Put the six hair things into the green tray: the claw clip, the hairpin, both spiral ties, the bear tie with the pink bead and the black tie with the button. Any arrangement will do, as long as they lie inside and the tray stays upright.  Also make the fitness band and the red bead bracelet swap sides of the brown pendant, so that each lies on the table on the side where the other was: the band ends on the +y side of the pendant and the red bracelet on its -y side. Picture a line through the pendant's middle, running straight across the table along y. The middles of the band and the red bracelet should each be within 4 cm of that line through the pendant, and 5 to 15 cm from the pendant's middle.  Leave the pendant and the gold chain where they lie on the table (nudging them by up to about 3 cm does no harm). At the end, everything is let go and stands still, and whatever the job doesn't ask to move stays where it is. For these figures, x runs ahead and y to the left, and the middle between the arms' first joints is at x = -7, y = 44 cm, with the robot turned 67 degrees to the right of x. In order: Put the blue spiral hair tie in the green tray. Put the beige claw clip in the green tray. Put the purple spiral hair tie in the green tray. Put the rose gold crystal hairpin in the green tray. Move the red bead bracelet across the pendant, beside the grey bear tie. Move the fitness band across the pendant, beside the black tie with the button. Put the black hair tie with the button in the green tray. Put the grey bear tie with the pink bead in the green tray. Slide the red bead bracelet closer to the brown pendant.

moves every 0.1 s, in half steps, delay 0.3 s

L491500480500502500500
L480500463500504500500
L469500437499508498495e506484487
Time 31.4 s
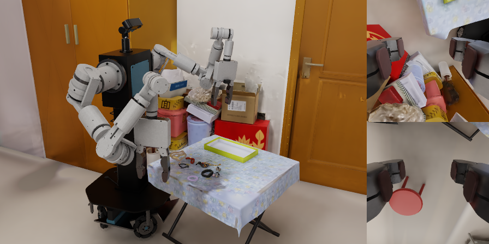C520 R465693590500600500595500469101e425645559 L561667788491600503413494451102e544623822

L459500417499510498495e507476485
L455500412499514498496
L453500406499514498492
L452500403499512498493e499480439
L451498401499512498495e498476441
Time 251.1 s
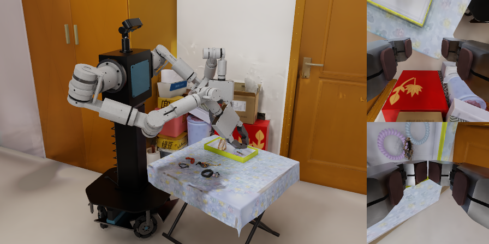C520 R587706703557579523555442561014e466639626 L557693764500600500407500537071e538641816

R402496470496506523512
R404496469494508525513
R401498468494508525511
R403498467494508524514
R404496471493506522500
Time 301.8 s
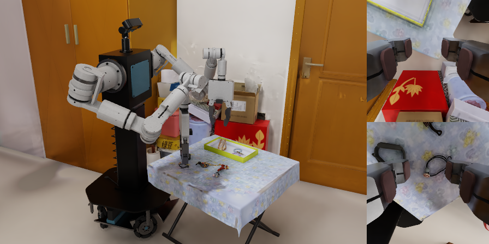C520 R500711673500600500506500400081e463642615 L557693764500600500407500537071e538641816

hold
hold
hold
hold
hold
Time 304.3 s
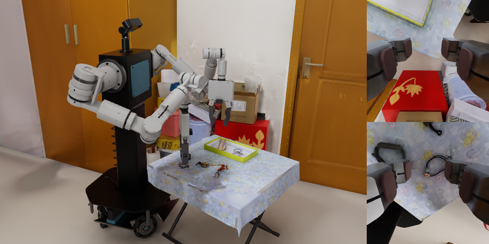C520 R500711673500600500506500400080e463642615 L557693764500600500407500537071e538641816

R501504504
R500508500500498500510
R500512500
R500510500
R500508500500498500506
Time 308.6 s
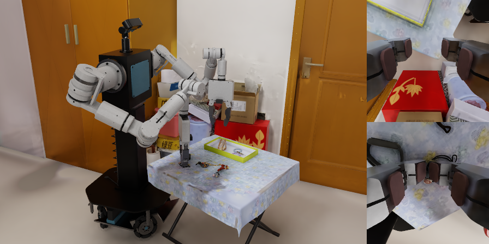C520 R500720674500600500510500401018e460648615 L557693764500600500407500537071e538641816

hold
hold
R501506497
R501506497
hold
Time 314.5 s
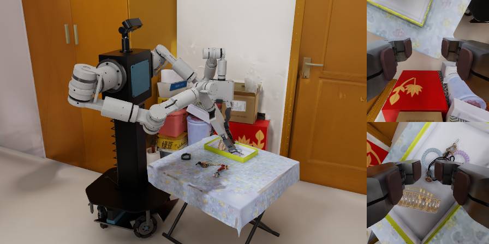C520 R572712716548585521491528405035e468634633 L557693764500600500407500537071e538641816

hold
hold
hold
hold
hold
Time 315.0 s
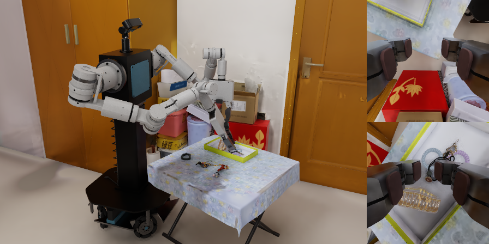C520 R572712716548585521491528405036e468634633 L557693764500600500407500537071e538641816

R500500500500500500505
hold
hold
hold
hold
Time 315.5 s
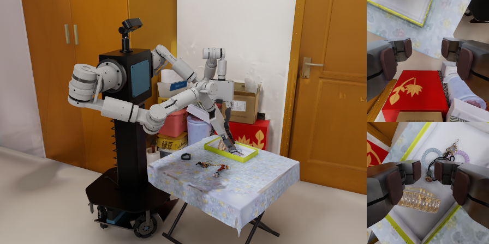C520 R572712716548585521491528405036e468634633 L557693764500600500407500537071e538641816

hold
hold
hold
hold
R500500500500500500506
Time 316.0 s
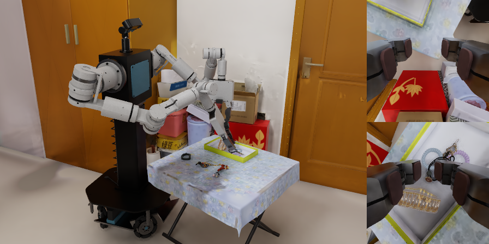C520 R572712716548585521491528405034e468634633 L557693764500600500407500537071e538641816

hold
hold
hold
R500500500500500500505
hold
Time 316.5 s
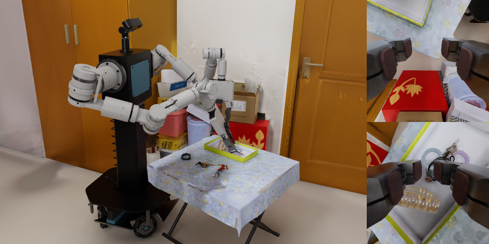C520 R572712716548585521491528405032e468634633 L557693764500600500407500537071e538641816

hold
hold
hold
hold
hold
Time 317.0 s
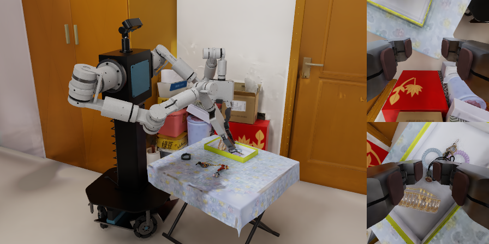C520 R572712716548585521491528405031e468634633 L557693764500600500407500537071e538641816

hold
hold
R500500500500500500505
hold
hold
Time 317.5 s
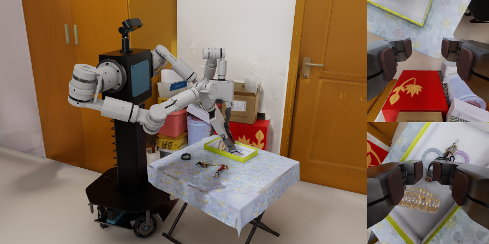C520 R572712716548585521491528405033e468634633 L557693764500600500407500537071e538641816

hold
hold
R500500500500500500505
hold
hold
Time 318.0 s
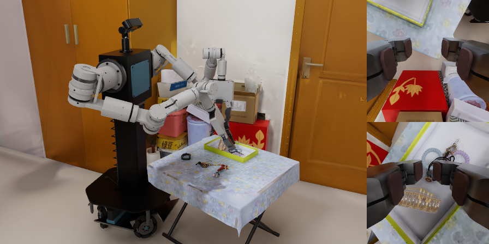C520 R572712716548585521491528405034e468634633 L557693764500600500407500537071e538641816

hold
R500500500500500500505
hold
hold
hold
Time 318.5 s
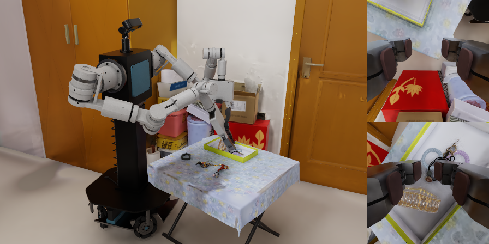C520 R572712716548585521491528405036e468634633 L557693764500600500407500537071e538641816

hold
hold
hold
hold
hold
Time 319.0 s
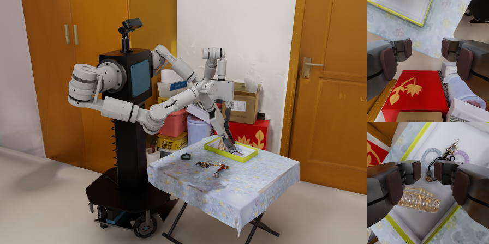C520 R572712716548585521491528405037e468634633 L557693764500600500407500537071e538641816

R500500500500500500505
hold
hold
hold
hold
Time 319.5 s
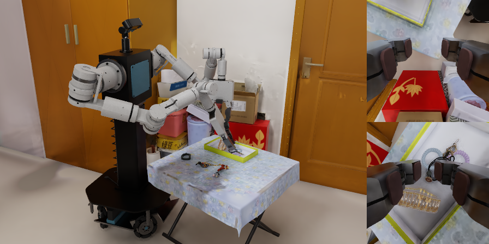C520 R572712716548585521491528405036e468634633 L557693764500600500407500537071e538641816

R500500500500500500506
hold
hold
hold
R500500500500500500506
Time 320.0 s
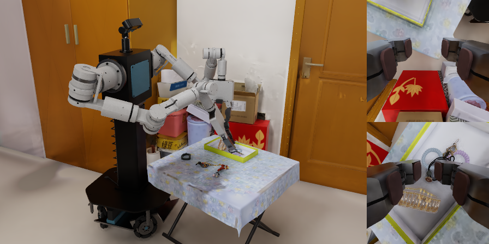C520 R572712716548585521491528405035e468634633 L557693764500600500407500537071e538641816

hold
hold
hold
hold
hold
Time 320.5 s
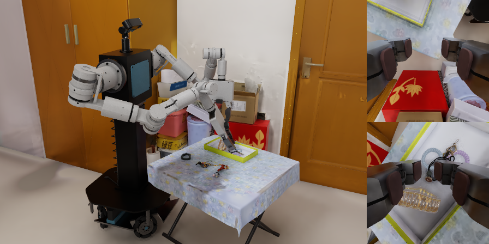C520 R572712716548585521491528405034e468634633 L557693764500600500407500537071e538641816

hold
hold
hold
hold
hold
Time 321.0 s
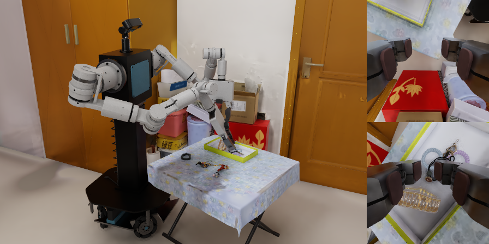C520 R572712716548585521491528405034e468634633 L557693764500600500407500537071e538641816

hold
hold
hold
hold
hold
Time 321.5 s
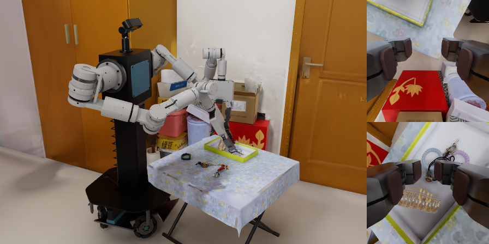C520 R572712716548585521491528405034e468634633 L557693764500600500407500537071e538641816

hold
hold
hold
hold
hold
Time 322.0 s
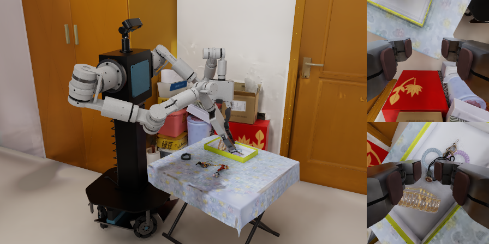C520 R572712716548585521491528405034e468634633 L557693764500600500407500537071e538641816

hold
hold
hold
hold
hold
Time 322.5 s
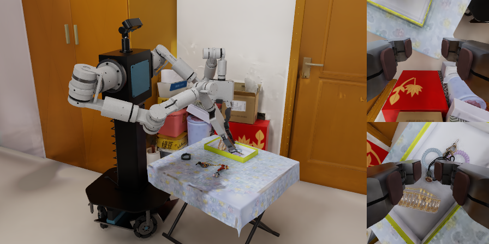C520 R572712716548585521491528405034e468634633 L557693764500600500407500537071e538641816

hold
hold
hold
hold
R500500500500500500505
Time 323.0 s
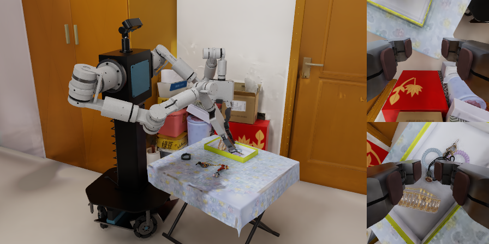C520 R572712716548585521491528405034e468634633 L557693764500600500407500537071e538641816

hold
hold
hold
hold
R500500500500500500505
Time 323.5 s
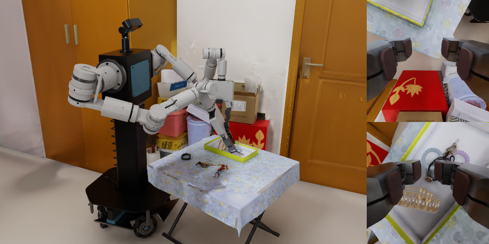C520 R572712716548585521491528405035e468634633 L557693764500600500407500537071e538641816

hold
hold
hold
hold
hold
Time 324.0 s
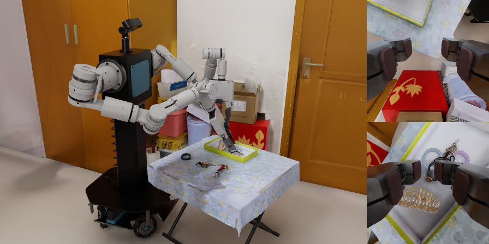C520 R572712716548585521491528405035e468634633 L557693764500600500407500537071e538641816

hold
hold
hold
hold
hold
